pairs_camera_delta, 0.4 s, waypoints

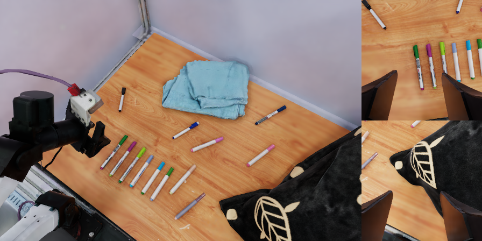R 219 286 444, 11 -49 87, 99 11 -6, 70. L -226 34 645, 50 -20 84, 75 59 -31, 69. Camera 772, -1 -43 -90

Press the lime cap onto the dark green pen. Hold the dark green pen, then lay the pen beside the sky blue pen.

R: position x=+0 y=+1 z=+2 rotation rx=-0.6 ry=-0.2 rz=+0.1 grip=-1 | L: position x=+2 y=-8 z=-7 rotation rx=+2.3 ry=+0.7 rz=+0.8
